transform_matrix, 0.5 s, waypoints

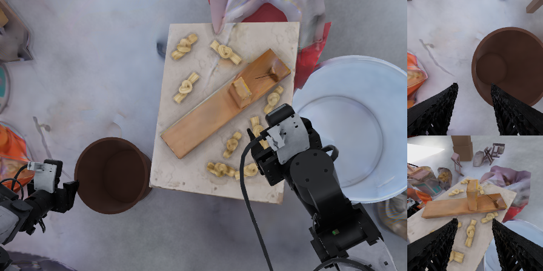R 395 5 536, 71 49 -51, 53 -84 -8, 61. L 288 532 195, 44 -14 -89, -15 -99 8, 58. Camera 299 -6 1300, 10 16 -98, 2 -99 -16
right matrix: 0.468 0.529 0.708 0.395 0.213 -0.845 0.491 0.005 0.858 -0.079 -0.507 0.536; gripper: 0.061
left matrix: 0.887 -0.151 0.436 0.288 -0.099 -0.985 -0.141 0.532 0.451 0.082 -0.889 0.195; gripper: 0.058

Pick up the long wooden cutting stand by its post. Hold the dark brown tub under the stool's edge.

right gripper: 0.060
left matrix: 0.880 -0.164 0.445 0.292 -0.112 -0.984 -0.140 0.531 0.461 0.073 -0.884 0.203
